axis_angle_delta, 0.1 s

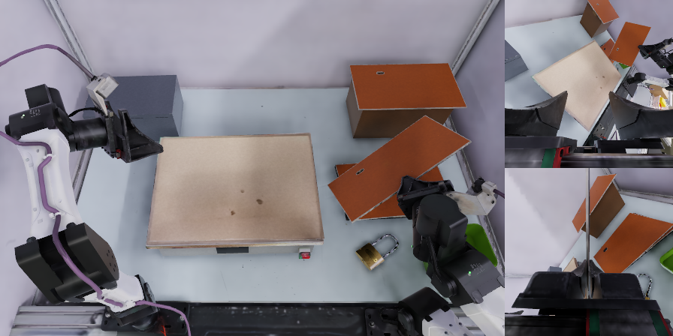R 248 -273 246, 94 -25 -23, -33 -61 -72, 5. L 298 283 301, 51 -78 -36, -62 -62 48, 86. Camera -169 34 937, 54 3 -84, 4 -100 -2

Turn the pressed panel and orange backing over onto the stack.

right position: 1.5 -1.0 -2.3; rotation: 0.89 -0.27 -0.37 10.9; gripper: 0.0
left rotation: 0.37 -0.93 -0.02 0.1
